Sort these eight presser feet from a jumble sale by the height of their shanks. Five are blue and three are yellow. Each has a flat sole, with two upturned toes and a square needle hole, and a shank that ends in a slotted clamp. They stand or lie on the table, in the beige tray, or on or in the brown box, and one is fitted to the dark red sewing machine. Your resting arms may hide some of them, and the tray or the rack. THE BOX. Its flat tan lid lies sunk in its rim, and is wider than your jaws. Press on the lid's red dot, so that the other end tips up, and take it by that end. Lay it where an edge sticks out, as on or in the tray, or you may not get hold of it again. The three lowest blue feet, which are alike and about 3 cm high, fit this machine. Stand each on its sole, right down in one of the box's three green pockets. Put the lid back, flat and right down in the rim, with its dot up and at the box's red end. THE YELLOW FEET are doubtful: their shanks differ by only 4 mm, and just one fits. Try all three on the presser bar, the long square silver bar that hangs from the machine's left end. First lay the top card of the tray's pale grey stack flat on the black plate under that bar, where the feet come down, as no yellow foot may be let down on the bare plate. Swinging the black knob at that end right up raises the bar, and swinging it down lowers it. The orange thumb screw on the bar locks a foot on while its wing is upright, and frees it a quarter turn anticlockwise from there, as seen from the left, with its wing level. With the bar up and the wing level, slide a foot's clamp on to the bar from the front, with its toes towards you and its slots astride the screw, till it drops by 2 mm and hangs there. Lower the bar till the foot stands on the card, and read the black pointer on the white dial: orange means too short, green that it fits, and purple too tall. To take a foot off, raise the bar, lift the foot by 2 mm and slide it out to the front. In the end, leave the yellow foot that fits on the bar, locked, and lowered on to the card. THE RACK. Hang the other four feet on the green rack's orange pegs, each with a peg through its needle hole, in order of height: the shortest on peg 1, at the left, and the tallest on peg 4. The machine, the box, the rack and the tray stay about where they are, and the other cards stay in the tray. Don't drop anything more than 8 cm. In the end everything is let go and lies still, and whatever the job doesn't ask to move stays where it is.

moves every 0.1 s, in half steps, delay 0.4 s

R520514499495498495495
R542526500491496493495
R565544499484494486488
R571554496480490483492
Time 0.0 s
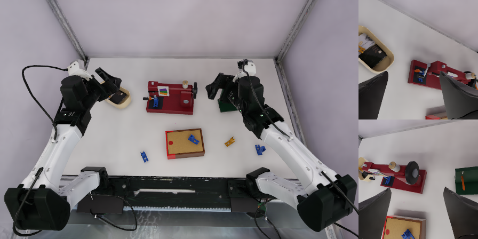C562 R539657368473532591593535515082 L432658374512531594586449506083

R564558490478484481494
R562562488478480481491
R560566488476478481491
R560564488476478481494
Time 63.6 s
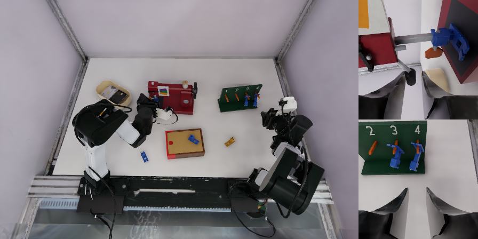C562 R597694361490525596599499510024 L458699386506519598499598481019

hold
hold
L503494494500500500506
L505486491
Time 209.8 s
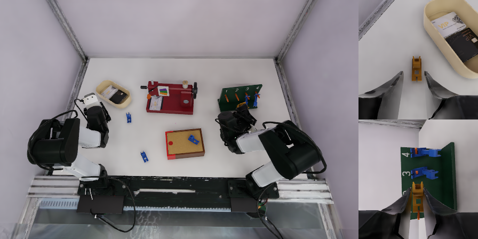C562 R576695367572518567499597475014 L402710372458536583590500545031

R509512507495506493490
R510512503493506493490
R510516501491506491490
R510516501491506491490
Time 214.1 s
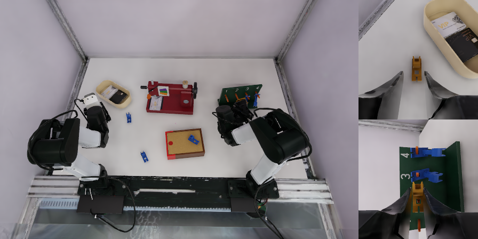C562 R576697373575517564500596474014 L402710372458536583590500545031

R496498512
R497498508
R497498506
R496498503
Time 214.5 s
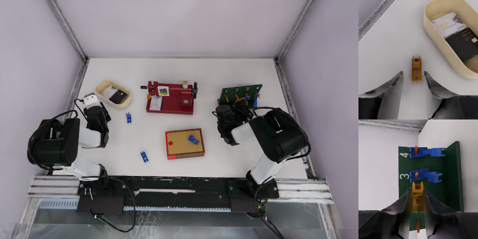C562 R576698374575517564501596473014 L402710372458536583590500545031

R496498503
R497498504
R497498504
R498496502
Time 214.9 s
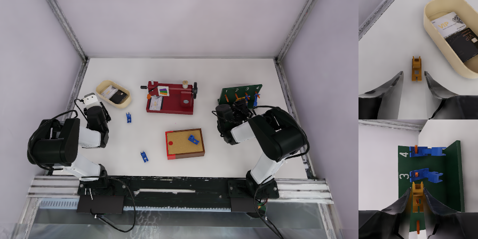C562 R576698375575517564501596473014 L402710372458536583590500545031

hold
hold
hold
R499500506
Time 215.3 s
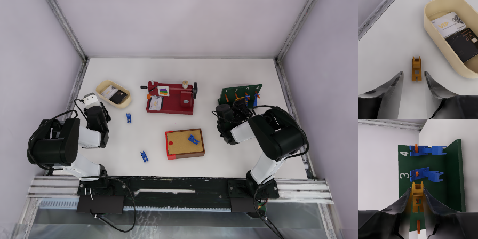C562 R576698375575517564500596474014 L402710372458536583590500545031

R498502512
R497504520
R497506522
R497504522
R497504522
R498502516
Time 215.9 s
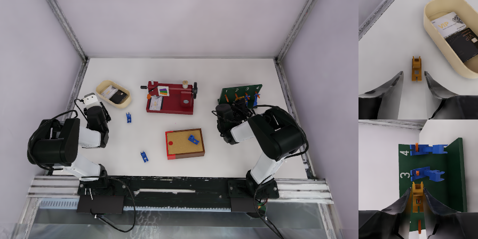C562 R576698376575517564500597474014 L402710372458536583590500545031

R499502508
R500500502500500500514
R500500502500500500510
R500500502500500500509
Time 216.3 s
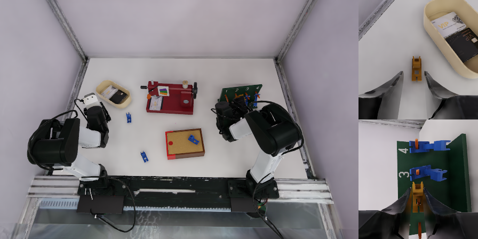C562 R575698380575517564500597474014 L402710372458536583590500545031

hold
hold
hold
R488496486500496500500
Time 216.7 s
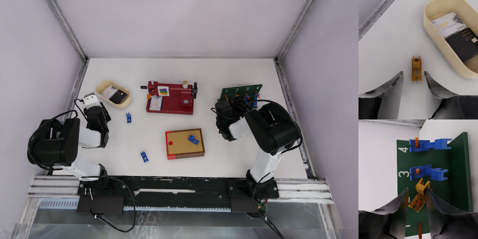C562 R575698380574517564500597474024 L402710372458536583590500545031

R475492472500490500500
R469486458500484500500
R471482448500482500500
R477484448498484500500
R483490459498486498500
R487498464494488497500
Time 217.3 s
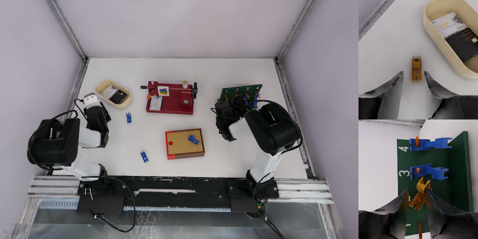C562 R573698379573517566500597475024 L402710372458536583590500545031

R489506464493488495500
R488502468494488497500
R490504468492488497500
R492504469492488497500
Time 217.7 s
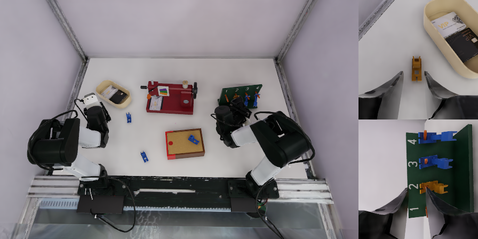C562 R571694373568516571501597477024 L402710372458536583590500545031

R492506469493488495500
R492512469491488495500
R493516475489492494500
R494514481491494495500
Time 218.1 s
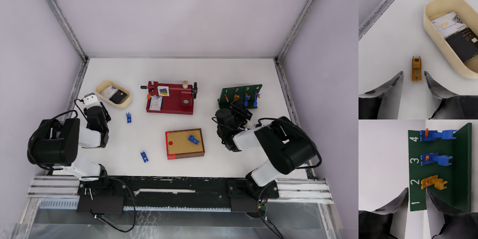C562 R569691371565516574501598479024 L402710372458536583590500545031

R496516483491494495500
R498516486493496495500
R496516485493496495500
R498516486493496495500
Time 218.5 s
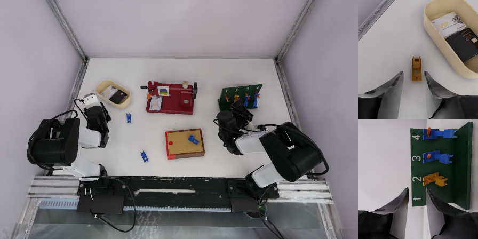C562 R569691369563516576502598478024 L402710372458536583590500545031

R498514488494496497500
R501510490494498497500
R501506496
hold
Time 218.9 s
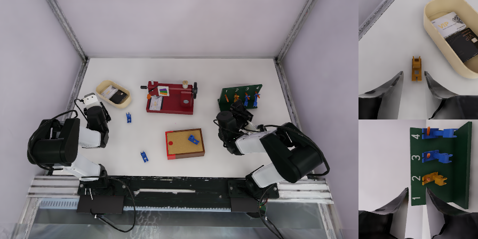C562 R568691368563516576503597477024 L402710372458536583590500545031

hold
hold
L499510508
L498520514502500500500
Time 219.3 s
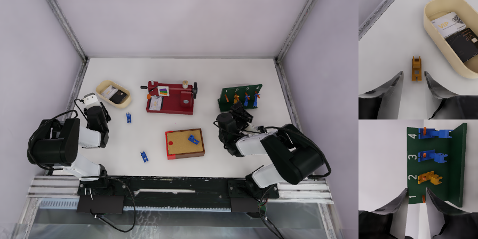C562 R568692367562517576504597475024 L402710372458536583590500545031

L498518514
L497508522508500499500
L496494528512500500500
L496492528512500500500
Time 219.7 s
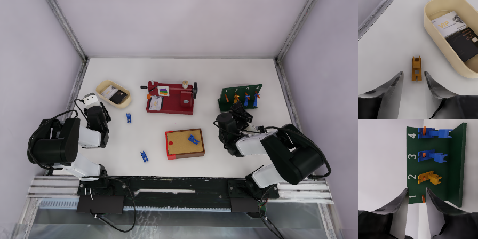C562 R568692367562517576504597475024 L402712372458538583590501544031

L495496524510500501500
L493494521510498501500
L491494521510498501500
L489494521508498501500
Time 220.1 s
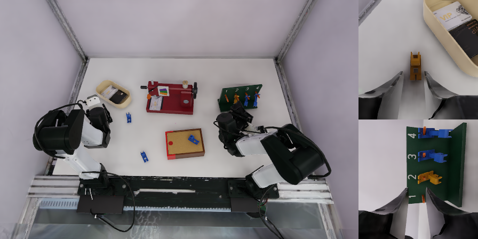C562 R568692367562517576504597475024 L402716374459539582590501544031

L489496521508498499500
L490494517508498501500
L490494513506498501500
L491490509506498501500
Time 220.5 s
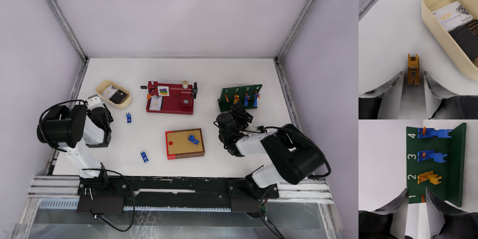C562 R568693367562518576504597474024 L402718375459538583590501544031

L491490507
L491490507
L491490507
L491492507
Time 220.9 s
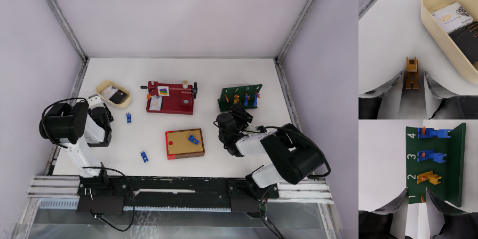C562 R568693367562518576504597474024 L402719376459537583590500544031

L496494503
hold
hold
hold
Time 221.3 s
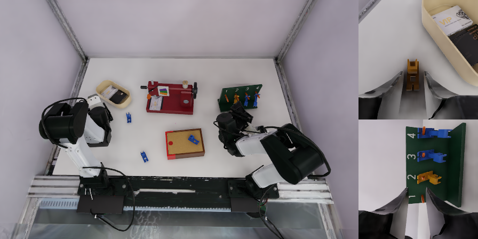C562 R568693367562518576504597474024 L401718377458536584589500545031

L500502500500500500469
L500502500500500500469
L500502500500500500480
L500502498500500500487
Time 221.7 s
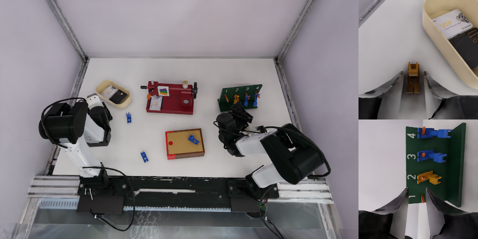C562 R568693367562518576504597474024 L401717377458535584589500545031

L500502498500500500487
L500502498500500500487
L500482498
L500464498
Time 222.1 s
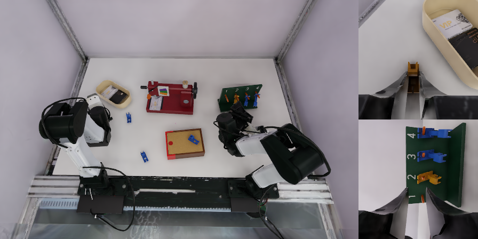C562 R568693367562518576504597474024 L401717378458535584589499545014

L500448498
L500438500
L500462498
L501490494492500499490
L501510490490500499490
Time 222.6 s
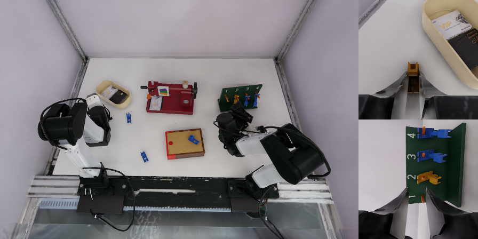C562 R568693367562518576504597474024 L401713378458534584589499545014

L501510492492500499490
hold
hold
hold
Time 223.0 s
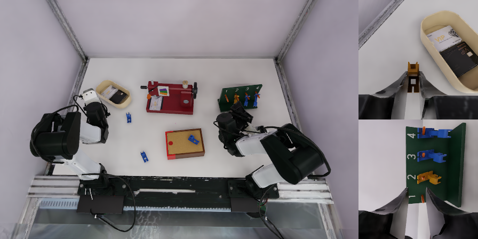C562 R568693367562518576504597474024 L401708378458533585589499545014

L500492502
L500490502
L499492504
L499496504
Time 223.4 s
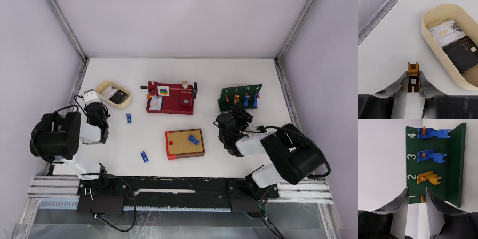C562 R568693367562518576504597474024 L401710377458535584589500545014

hold
hold
hold
hold
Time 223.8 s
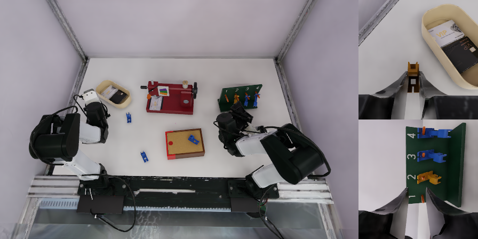C562 R568693367562518576504597474024 L401709377458535584590499545014

L522494489500506500490
L541488479500512500490
L567482467498518500490
L585486453496522499490
L584504445492520501490
L580516444488516500490
L578524446486514500490
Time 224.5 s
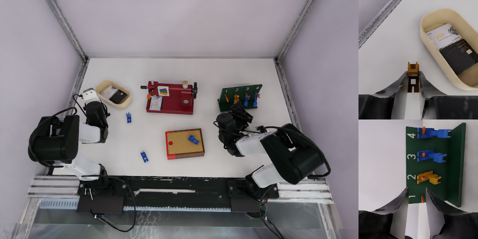C562 R568693367562518576504597474024 L404704377461532587591498541014

L573524449486512500490
L573524455488512500490
L572526459488512502490
L567530465488510502490
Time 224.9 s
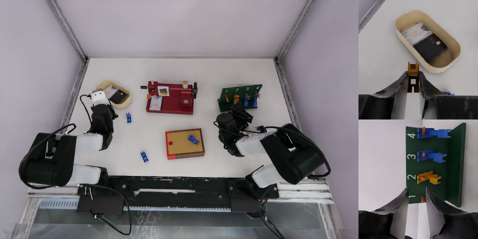C562 R568693367562518576504597474024 L419699373474530592596497528014

L570526473490510503490
L573520486492510501490
L573514494494510501490
L578514505496512499490
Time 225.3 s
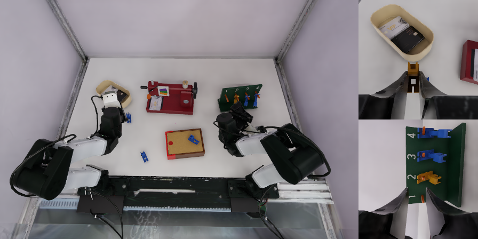C562 R568693367562518576504597474024 L433699369485532594599498516014

L579514511498512500490
L575516512498510500490
L578512521500510498490
L581506527504512497490
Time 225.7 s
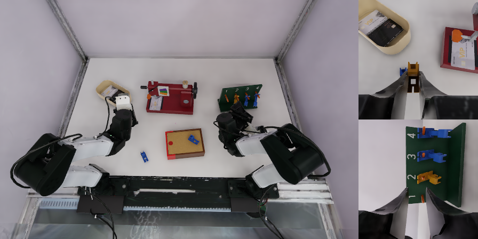C562 R568693367562518576504597474024 L446701369494534594600499507014

L579506529504512497490
L571506530504510497490
L559504528504508497490
L547502525504508497490
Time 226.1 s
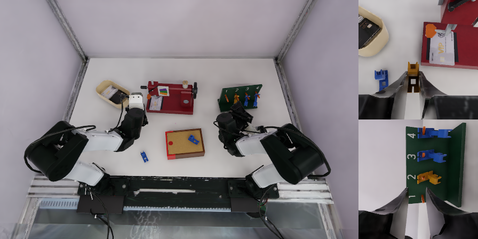C562 R568693367562518576504597474024 L458703371501537593600501498014

L533504523502506498490
L523504521
L515504522
L514504516
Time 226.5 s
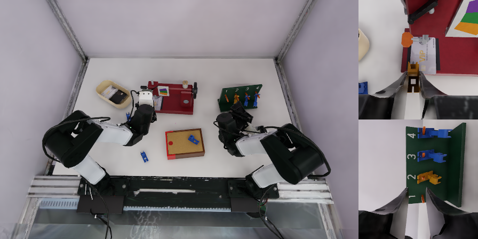C562 R568693367562518576504597474024 L466704377505536593600500494014

L506506515
L502508516
L502508518
L502508518
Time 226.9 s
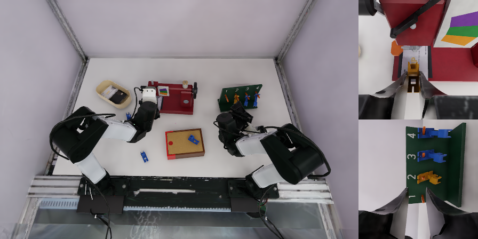C562 R568693367562518576504597474024 L470704379508535593600498492014

L504506515
L503504508
L501506504
L500508502
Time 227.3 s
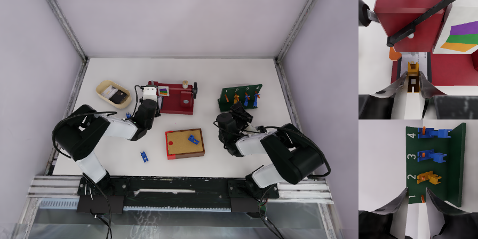C562 R568693367562518576504597474024 L470704382508536593600498492014

L500506502
L500506502
L500506502
hold
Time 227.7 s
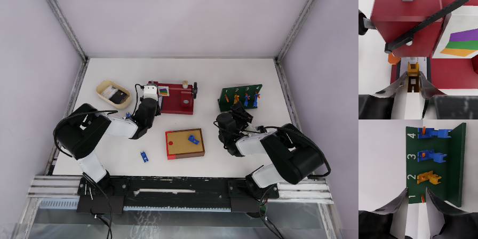C562 R568693367562518576504597474024 L470704383508535593600498492014

hold
hold
hold
hold
hold
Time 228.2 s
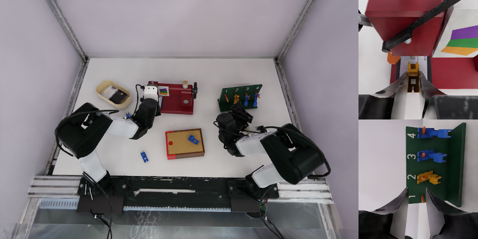C562 R568693367562518576504597474024 L470705383508536593600499491014

hold
L500500502
hold
L501500506
L501500506
L501500506
L501500506
L501502504
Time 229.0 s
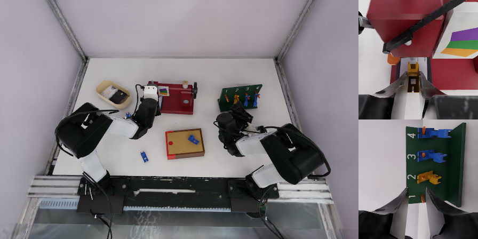C562 R568693367562518576504597474024 L470705383508535593600499492014

hold
L502504498
L502504498
L502504498
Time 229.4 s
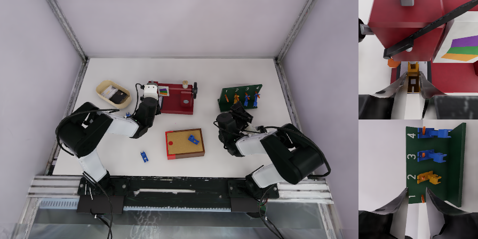C562 R568693367562518576504597474024 L470704385508534594600499492014

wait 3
L500502500
hold
L500504502
L499504504
L497504506
L497502508
L499500510
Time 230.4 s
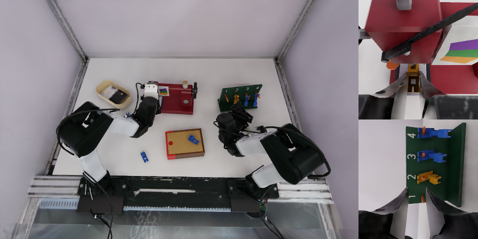C562 R568693367562518576504597474024 L471704385509535593600499491014

L500500512
L500500512
L500500512
L501500508
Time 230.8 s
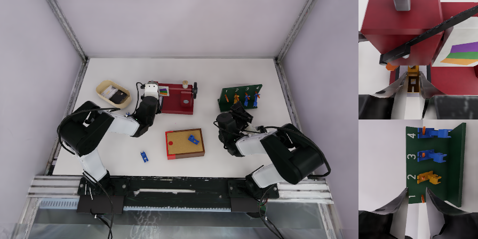C562 R568693367562518576504597474024 L471705386508535593600499492014

L499502504
hold
hold
hold
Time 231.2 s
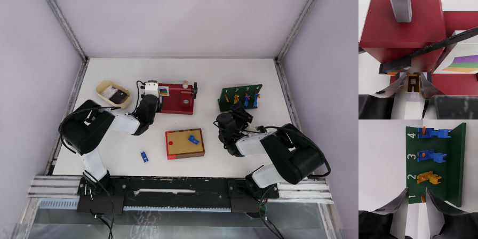C562 R568693367562518576504597474024 L471705388508535593600499492014

hold
L500500500
L502502498
L502502498502500500514
L502502498502500500509
L502500498502500498508
L502498500
L502496500
hold
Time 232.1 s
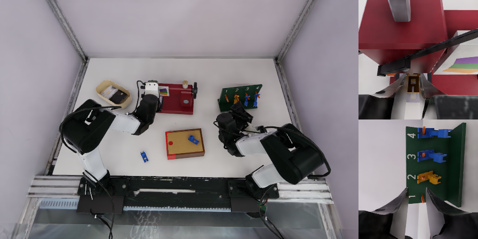C562 R568693367562518576504597474024 L471706388508536593600500492024

L501498480
L501498462
L498496443
L495490435
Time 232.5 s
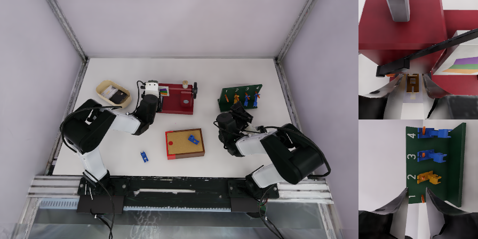C562 R568693367562518576504597474024 L471705388508535593600499492023

L494478443
L490480454
L488490458
L485498462
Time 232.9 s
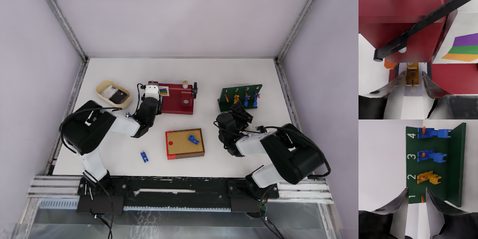C562 R568693367562518576504597474024 L471706383509535593599500490023

L485502464
L486502466
L487502464
L485502464
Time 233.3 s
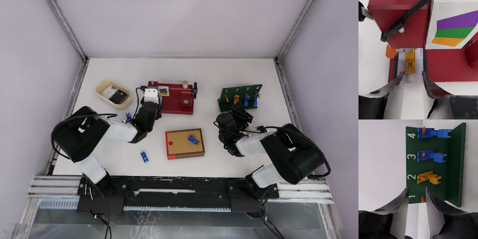C562 R568693367562518576504597474024 L471703378510533594599499490023

L484504468
L485506476
L485508480496496501500
L486508482496498503500
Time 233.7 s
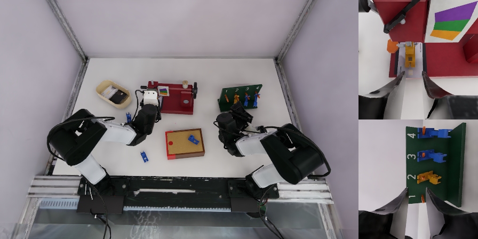C562 R568693367562518576504597474024 L471702375510533594599499490023

L486508482496498503500
L488506484
L490506487
L493506491
